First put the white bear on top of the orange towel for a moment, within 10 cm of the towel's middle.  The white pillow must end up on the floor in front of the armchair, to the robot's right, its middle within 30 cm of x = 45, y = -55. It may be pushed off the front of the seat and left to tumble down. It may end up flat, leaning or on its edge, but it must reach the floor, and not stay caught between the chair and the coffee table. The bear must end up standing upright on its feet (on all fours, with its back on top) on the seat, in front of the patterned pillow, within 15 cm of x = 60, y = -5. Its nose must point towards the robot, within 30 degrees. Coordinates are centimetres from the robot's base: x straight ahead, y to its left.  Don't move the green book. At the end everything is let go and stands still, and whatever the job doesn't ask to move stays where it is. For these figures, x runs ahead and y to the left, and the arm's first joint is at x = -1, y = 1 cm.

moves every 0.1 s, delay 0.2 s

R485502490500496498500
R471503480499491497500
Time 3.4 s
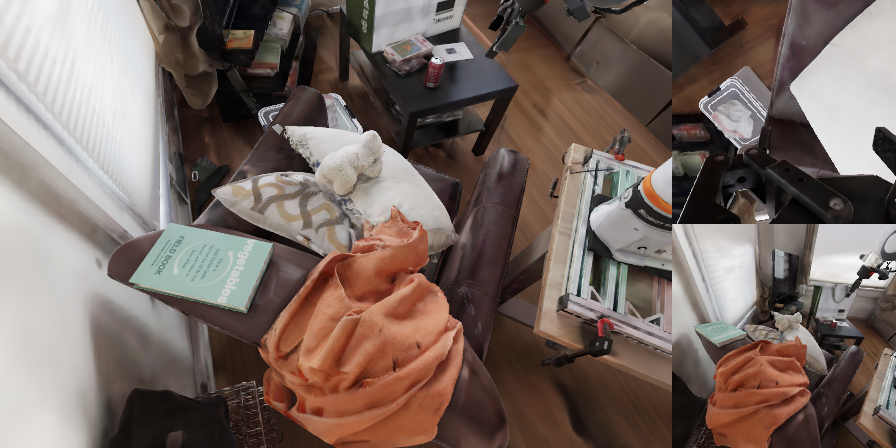C559 R587629445476595519476514404089e683525357

R450506466499485495500
R435507458498481493500
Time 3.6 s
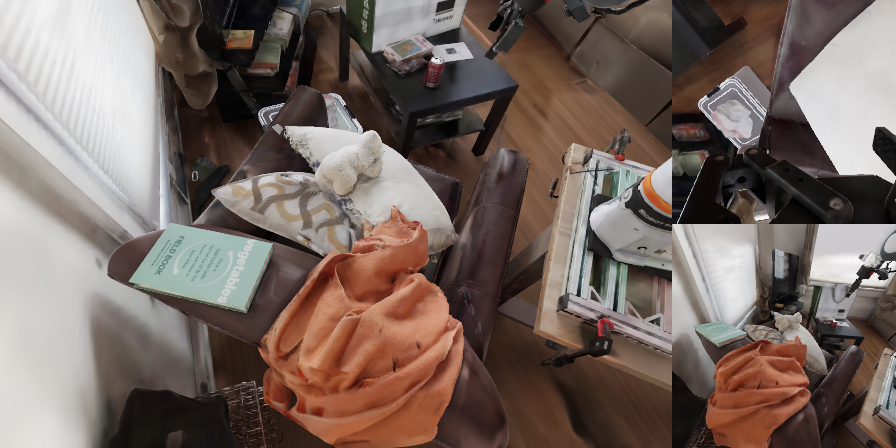C559 R586629445476595519476514404089e683525357

R426508454497479491500
R422508454497478490500
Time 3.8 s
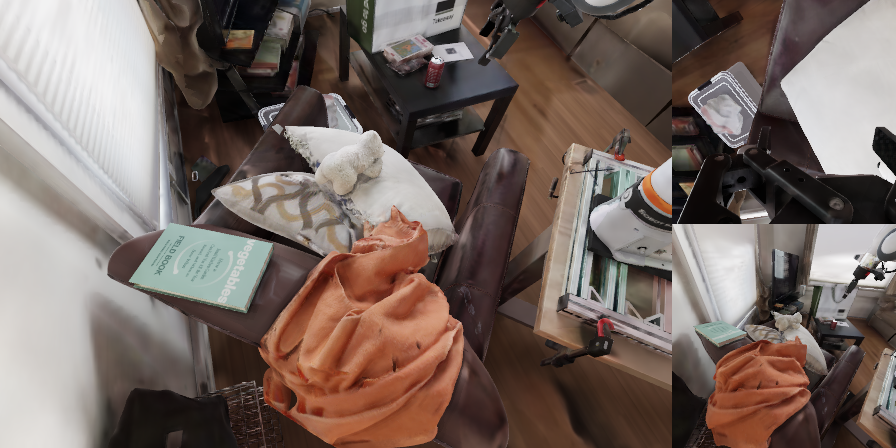C559 R579630438477596518485515402089e680525358

R421509456497477490500
R421509457497477490500
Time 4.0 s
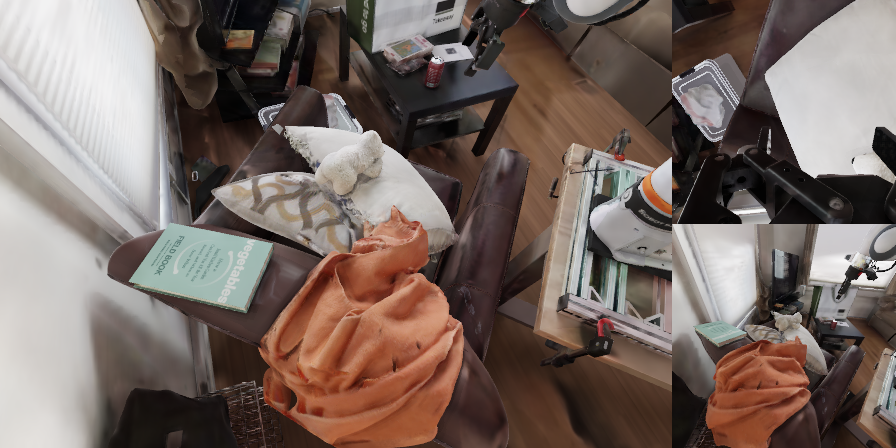C559 R571631432478596516493515401089e677525359

R421509458497477490500
R421509457497477490500
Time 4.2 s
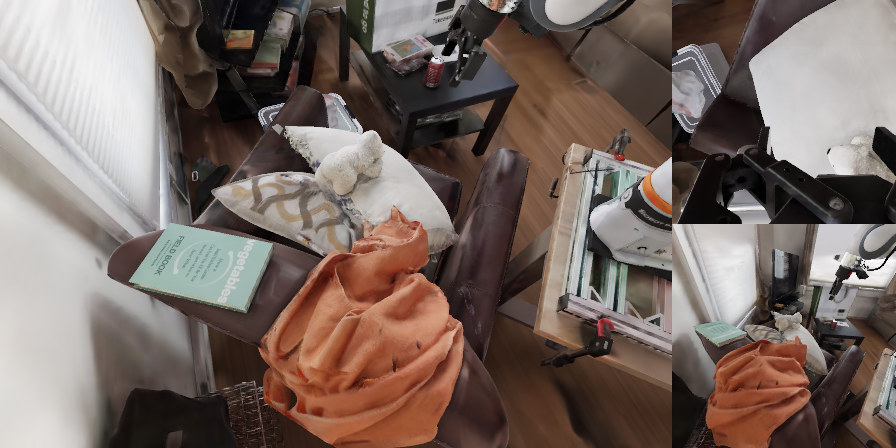C559 R558633422481597512508514401089e667525361

R420509457497477490500
R419509456497477490500
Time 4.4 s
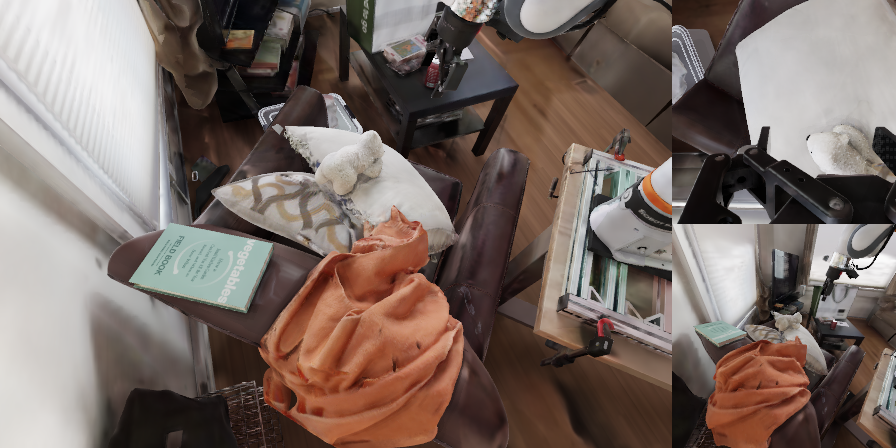C559 R550634416484598510517513402089e661526362

R419509456496477490500
R418509455496477490500
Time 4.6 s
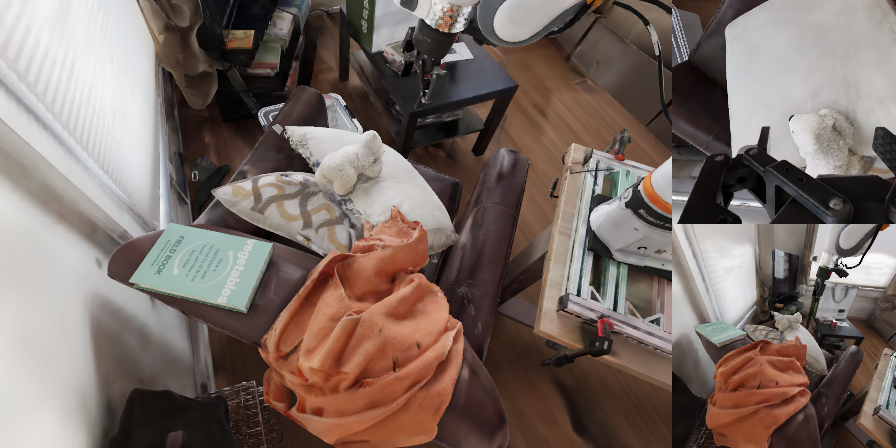C559 R536635407488599508532511406089e650528363

R427508462497480491500
R436507469497483492500
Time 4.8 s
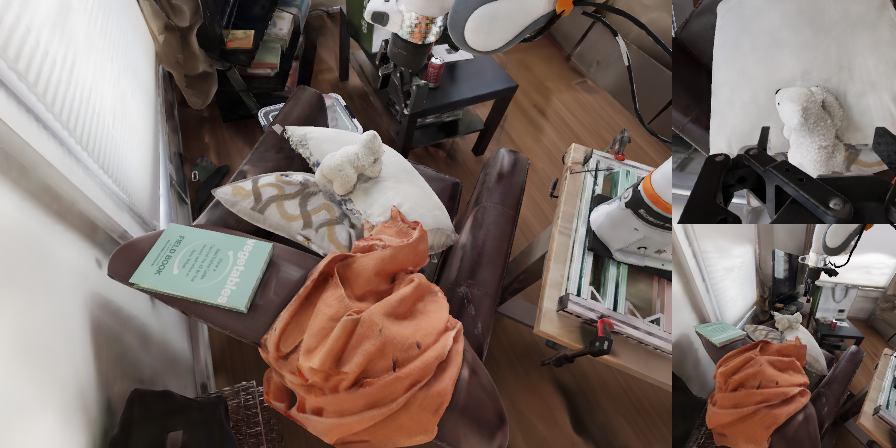C559 R526637399491599506543509410089e640532363

R456504483498489494500
R473501494498494496500
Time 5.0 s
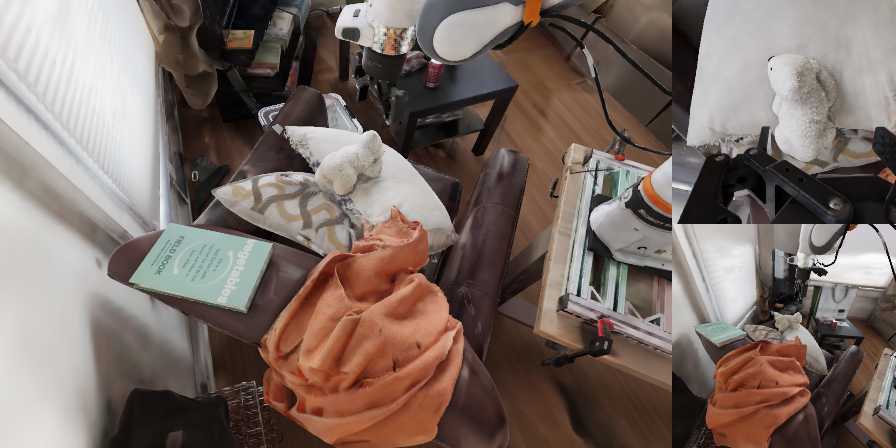C559 R516638392495600504552506415089e632536363

R486498500498497498500
R493496502
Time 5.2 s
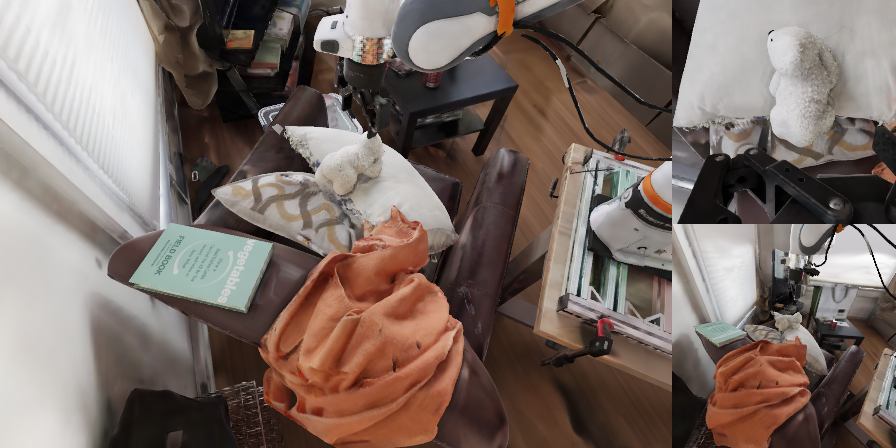C559 R510640389497600504557504418089e626540364

R497494501
R498495500
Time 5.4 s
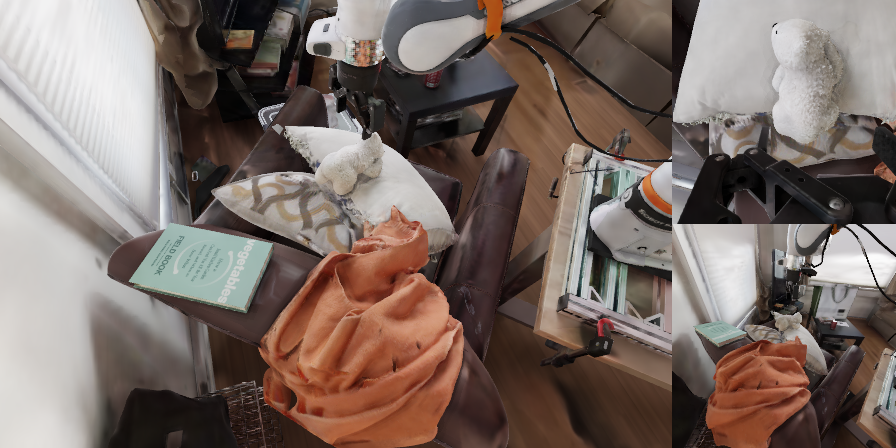C559 R508640389498600503557504418089e624542364

R498496500
R498499500
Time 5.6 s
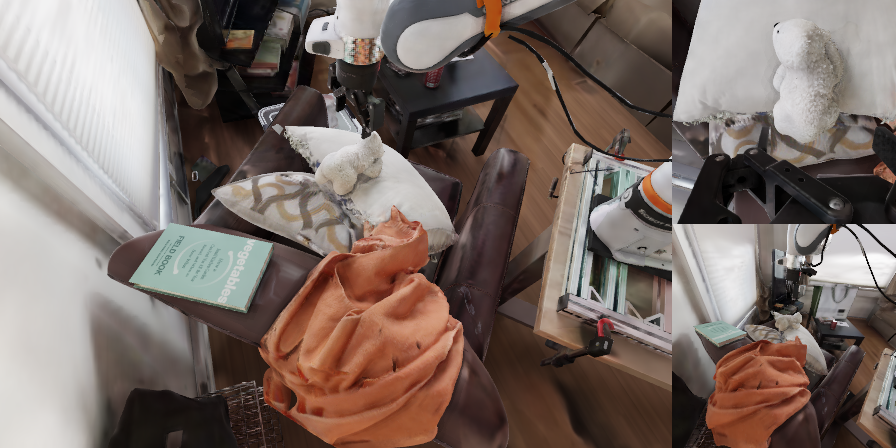C559 R508639389498600503558504419089e623542364

hold
hold
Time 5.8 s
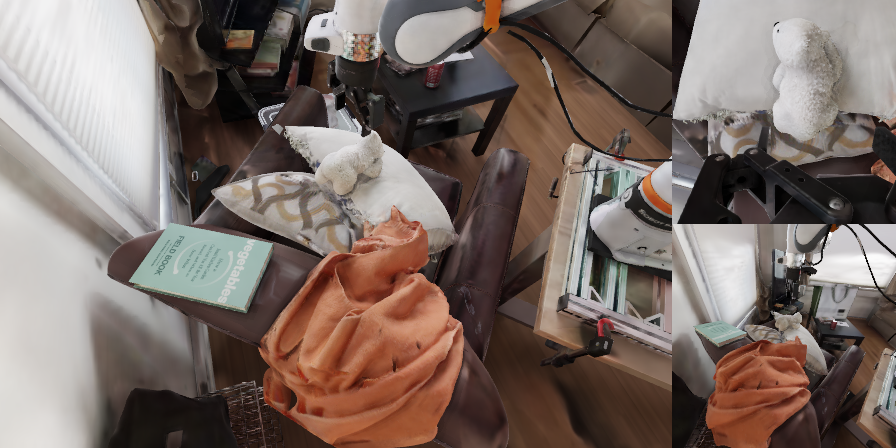C559 R508638389498600502558503419089e623542364

hold
hold
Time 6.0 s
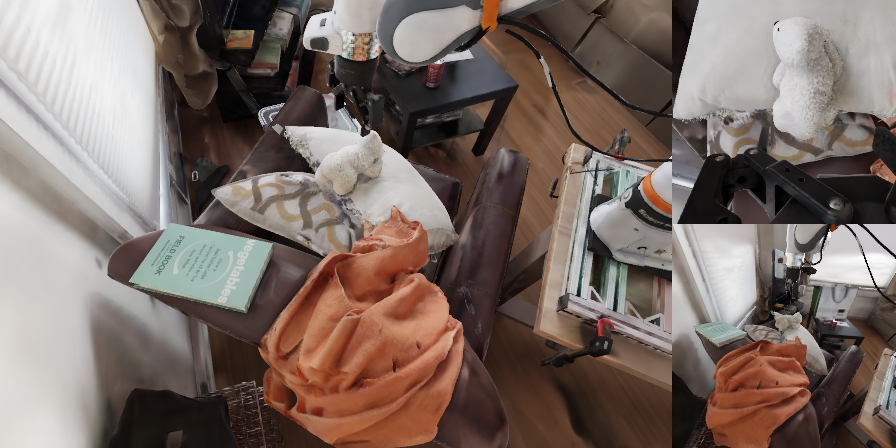C559 R507639389499600502558502419089e623542364

hold
hold
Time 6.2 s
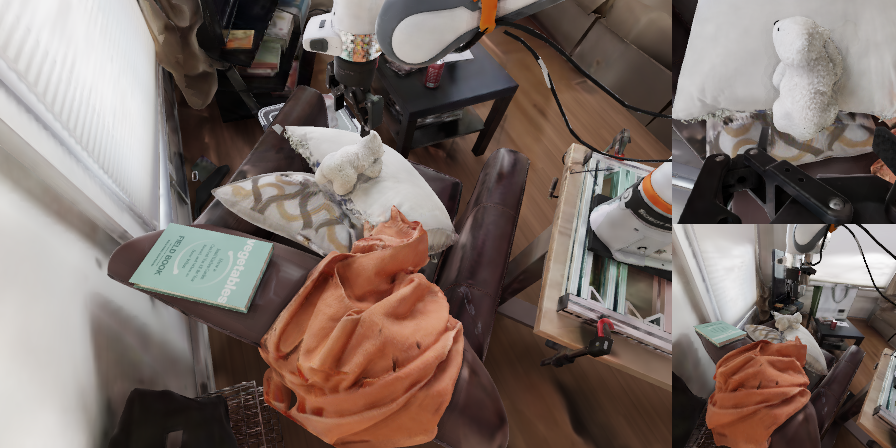C559 R507639389499600502558502419089e622543364

hold
R500511500
R499524501
R498542501
R497556503
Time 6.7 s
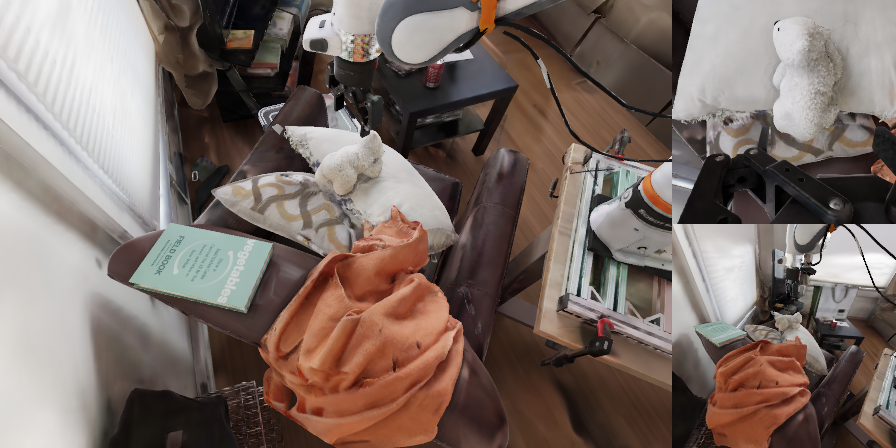C559 R507640389499600502558502419089e622543364

R497563503500500501500
R498563502
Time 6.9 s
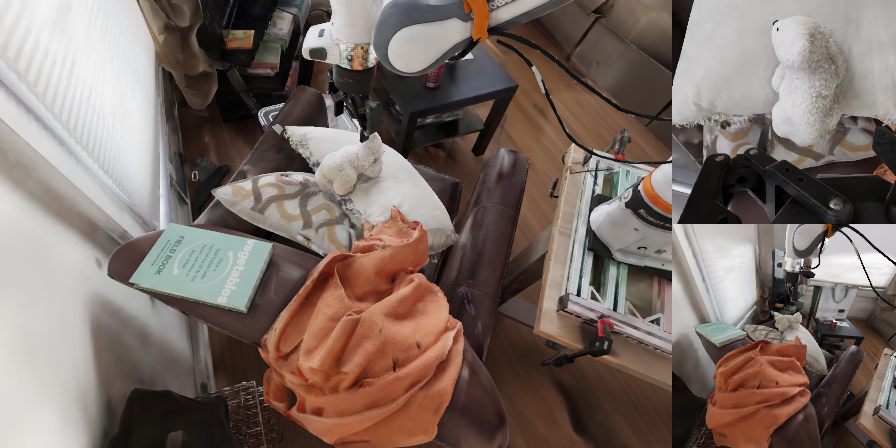C559 R507643389500600501558501419089e621544365

R499558502
R499553501
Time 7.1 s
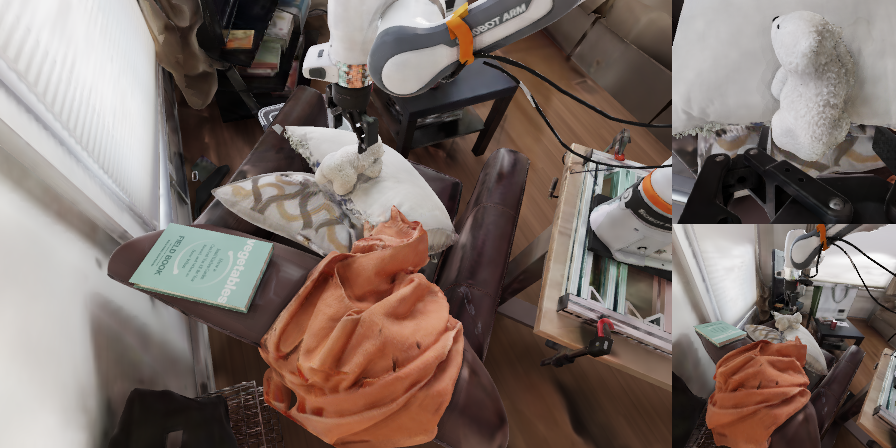C559 R507654390501600501558501419089e617547365

R499541500
R499531500
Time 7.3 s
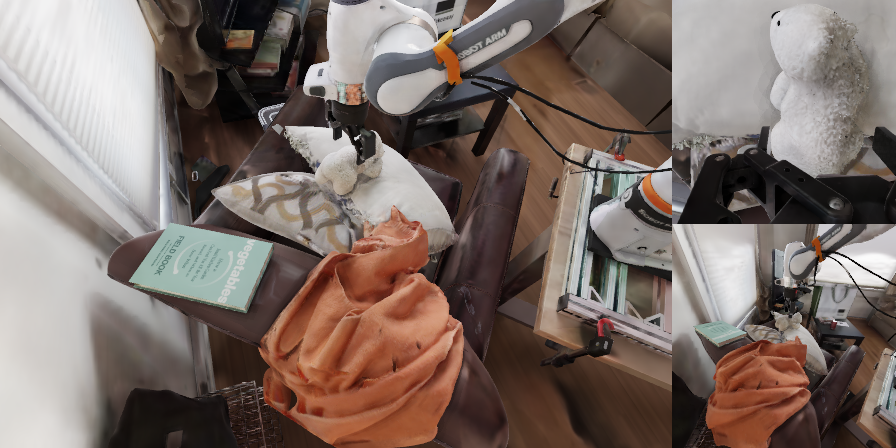C559 R507664390501600501558501419089e614550366

R499520499
R499514499
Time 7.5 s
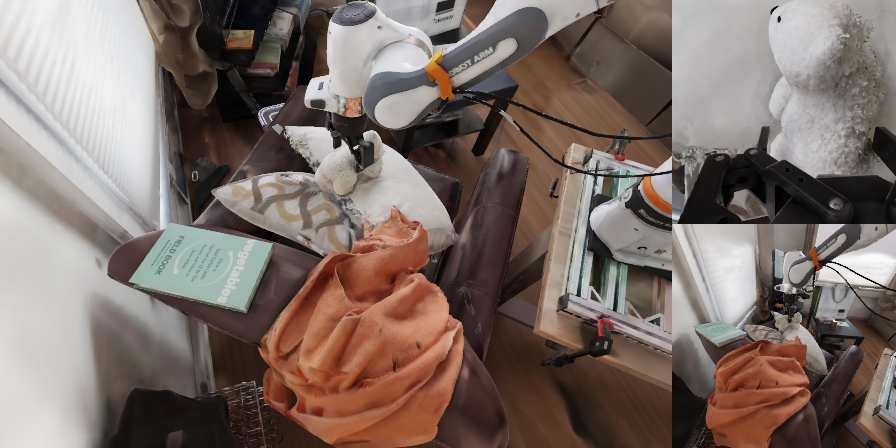C559 R507670390501600501558501419089e612553366

R499508499
R500505499
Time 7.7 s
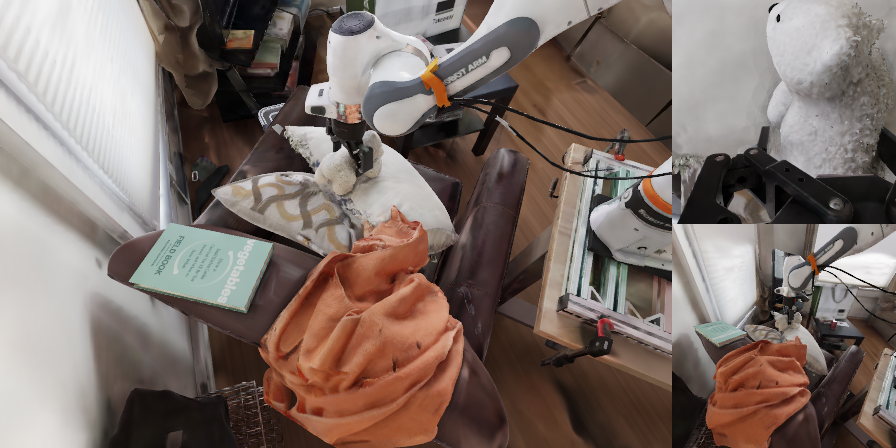C559 R506673390501600501558500419089e611554367

R500503499500500502460
R500502499500500502460
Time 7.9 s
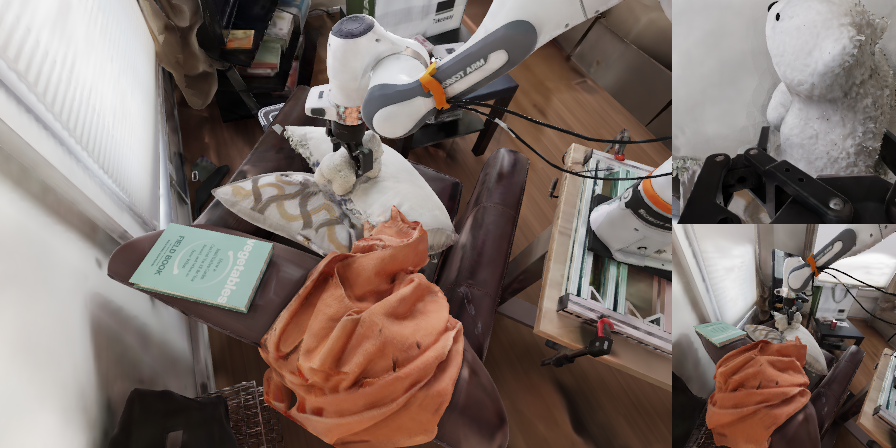C559 R506674390501600501558501419089e610555367

R500502499500500502460
R501503499500500502460
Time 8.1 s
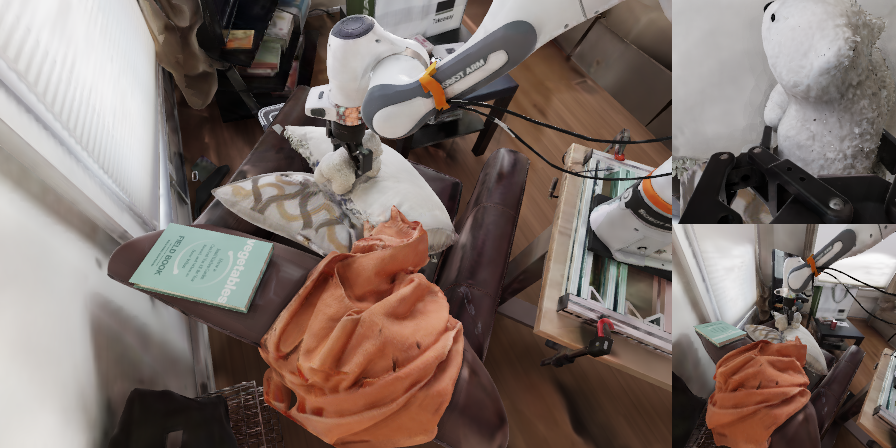C559 R506674390501600501558501419080e610555367

R501503498500500502460
R502503498500500501460
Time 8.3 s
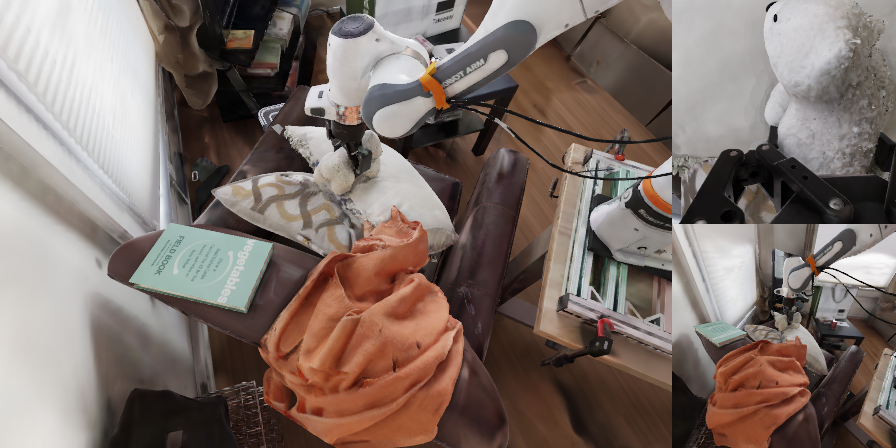C559 R506674390501600501558501419075e610555367

R502503498500500501460
R503502498
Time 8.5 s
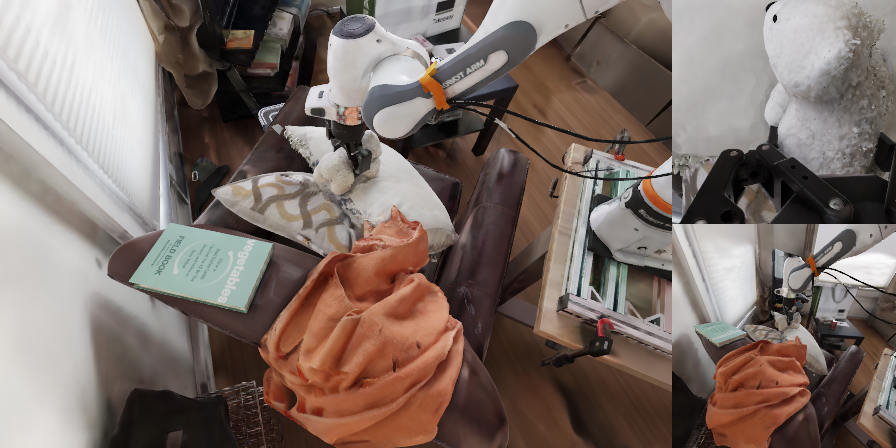C559 R506674391500600502558502419075e610555367

R503502498
R503502498
